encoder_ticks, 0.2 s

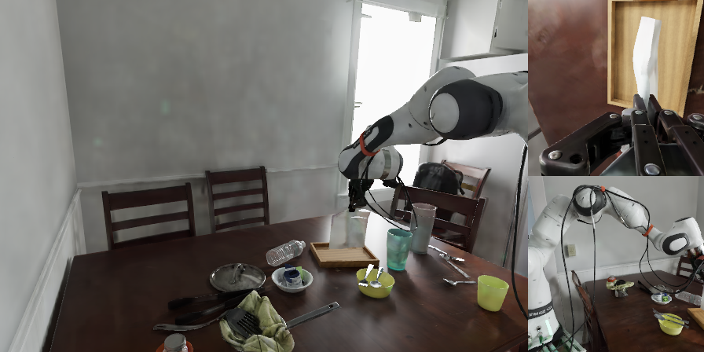R joints -30 37 -11 -91 12 153 -90, 523 613 218, 31 31 -90, -65 -62 -44, 9. Camera -562 178 581, 77 61 -22, 62 -78 2
1704,2474,1918,1017,2189,3793,1019,9

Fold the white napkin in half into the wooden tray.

1717,2470,1910,1003,2178,3801,1030,0
